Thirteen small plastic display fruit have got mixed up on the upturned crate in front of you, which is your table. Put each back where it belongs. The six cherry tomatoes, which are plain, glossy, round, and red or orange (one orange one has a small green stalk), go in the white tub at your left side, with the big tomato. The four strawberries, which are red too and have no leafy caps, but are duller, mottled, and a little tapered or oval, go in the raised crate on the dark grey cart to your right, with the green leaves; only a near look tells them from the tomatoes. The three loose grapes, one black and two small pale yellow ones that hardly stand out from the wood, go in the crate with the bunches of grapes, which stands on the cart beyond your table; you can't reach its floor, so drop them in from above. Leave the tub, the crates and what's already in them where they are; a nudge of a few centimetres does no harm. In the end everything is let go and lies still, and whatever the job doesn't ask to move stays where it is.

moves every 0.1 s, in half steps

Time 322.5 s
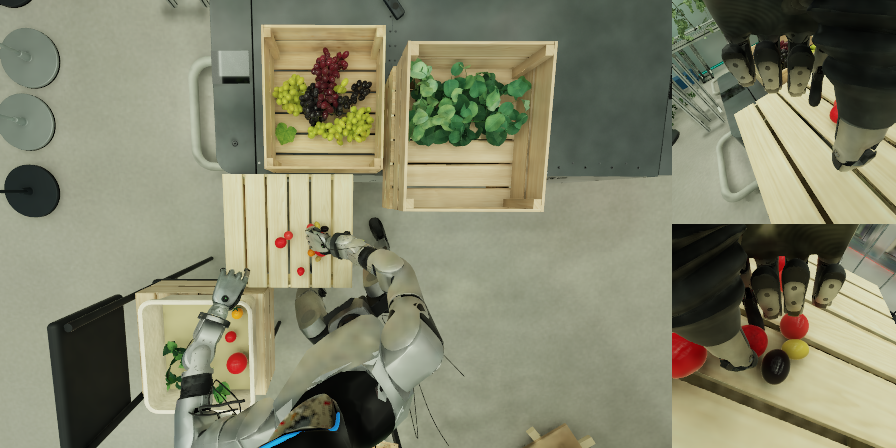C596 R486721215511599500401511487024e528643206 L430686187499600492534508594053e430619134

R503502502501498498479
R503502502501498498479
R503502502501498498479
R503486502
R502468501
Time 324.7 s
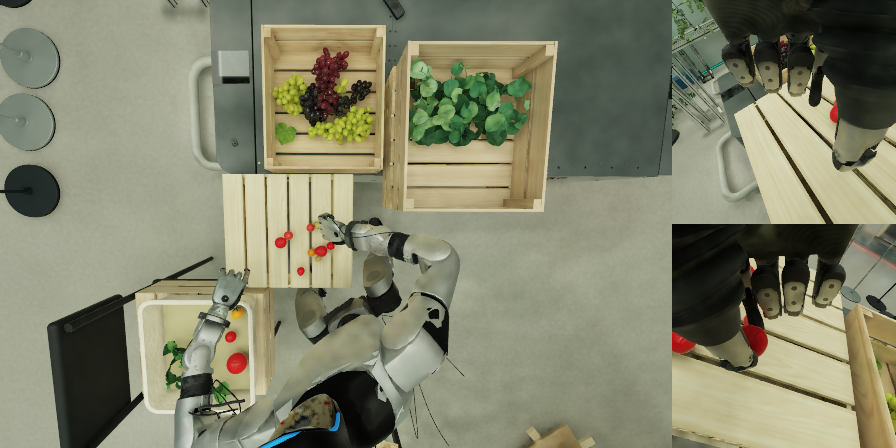C596 R498703226515599499401515495024e548631216 L430686187499600492534508594054e430619134

R543458540494514498490
R542456542494514498490
R544454543494514498490
R543452540494514498490
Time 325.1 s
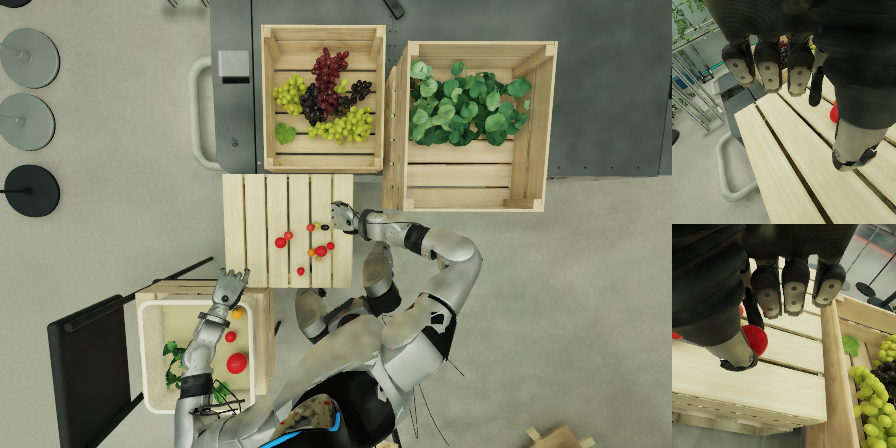C596 R508695235517598494402518504024e554622219 L430686187499600492534508594054e430619134

R544452538497516498490
R544452538497516498490
R545452541497516498490
R547452542497516498490
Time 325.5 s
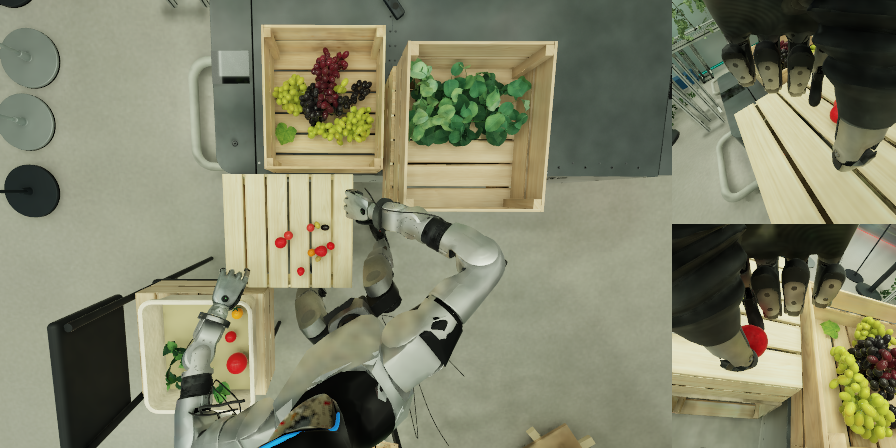C596 R517686242520598491403521513024e559613220 L430686187499600492534508594054e430619134

R551452540498518496490
R553454539498518496490
R555456540499520497490
R557458541499520497490
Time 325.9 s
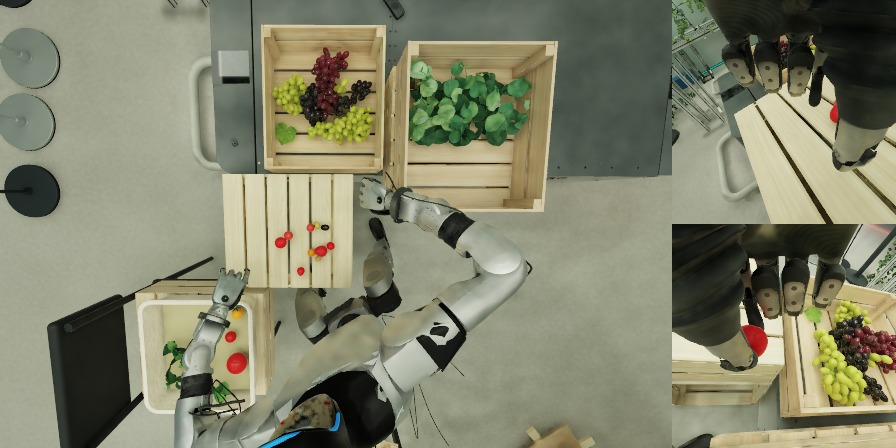C596 R527679248522597487406524523024e561604221 L430686187499600492534508594054e430619134

R563462543500522496490
R564464544500524496490
R570470543502526494490
R574472540503526492490
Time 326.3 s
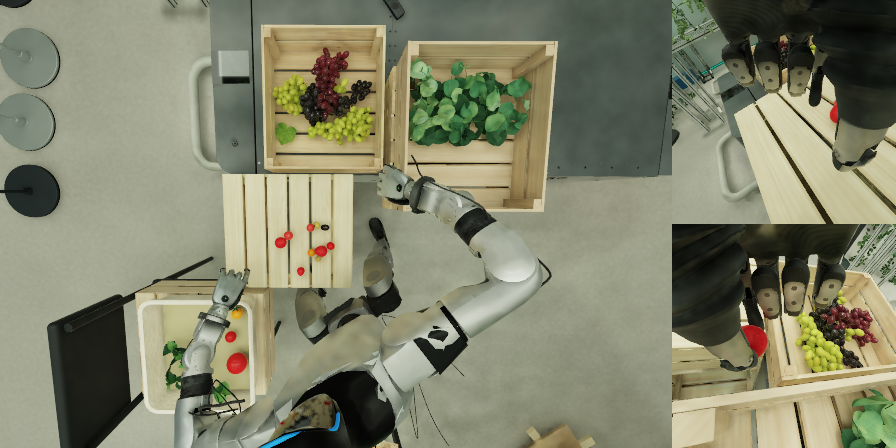C596 R538674253523596483410527534024e562598220 L430686187499600492534508594054e430619134

R579482539504526491490
R582488539504528491490
R585500534504530491490
R589510529503532488490
